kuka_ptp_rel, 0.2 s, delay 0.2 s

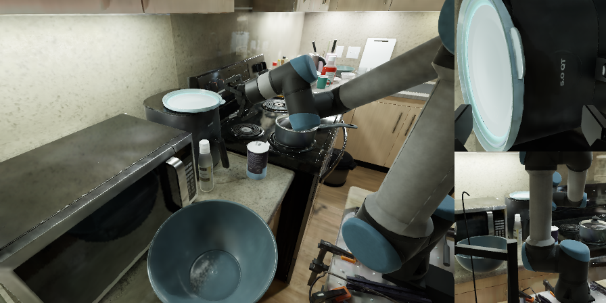R joints -212 -92 129 -183 -61 72, 587 -65 264, 87 3 -50, -50 -1 -87, 84. Camera 197 555 533, 45 -72 -53, -85 -53 0

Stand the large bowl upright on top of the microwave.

PTP_REL {A1 0.21, A2 -0.11, A3 -0.43, A4 0.96, A5 -0.50, A6 -0.41}
GRIP(83.8)
